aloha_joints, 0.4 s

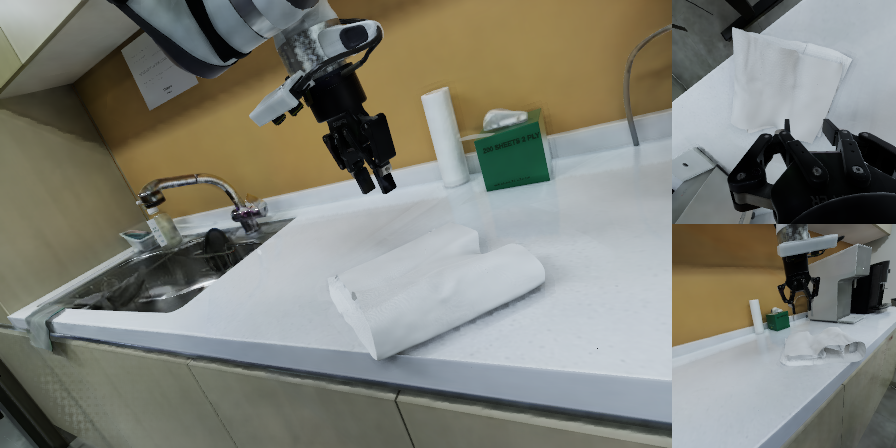R joints 2 16 8 -109 -10 127 43, 617 79 150, 3 -10 -99, 48 87 -7, 50. Camera 159 -190 291, 75 59 -31, 49 -80 -35
[0.028, 0.286, 0.139, -1.908, -0.171, 2.218, 0.753, 0.59]

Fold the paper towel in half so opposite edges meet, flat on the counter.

[0.079, 0.507, 0.133, -1.673, -0.164, 2.141, 0.935, 0.59]
